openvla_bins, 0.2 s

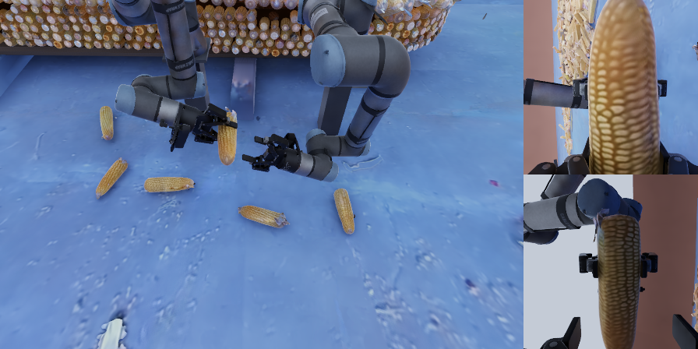R -42 -81 921, -89 -24 -38, -44 56 70, 87. L -94 -130 922, 90 24 38, -44 57 70, 57. Camera 1047, 1 -61 -79

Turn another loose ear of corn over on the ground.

128 128 128 128 128 128 254 151 135 137 128 127 129 49
